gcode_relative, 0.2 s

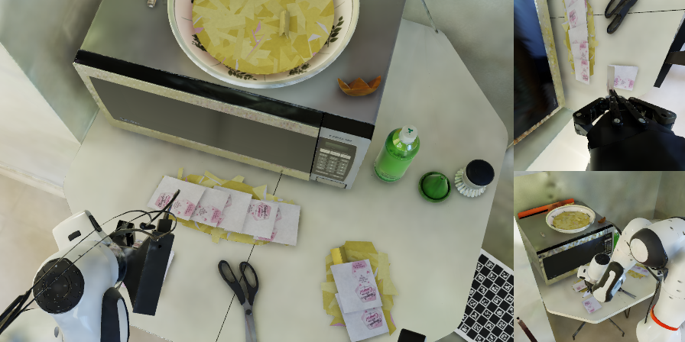R 486 113 139, 33 9 -94, -93 -12 -33, 2. Camera 372 -212 1218, 31 14 -94, 38 -92 -2

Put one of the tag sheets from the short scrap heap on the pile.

G91 G1 X-3.4 Y6.5 Z-6.4 A-1.1 B-0.1 C0.6 S0.5
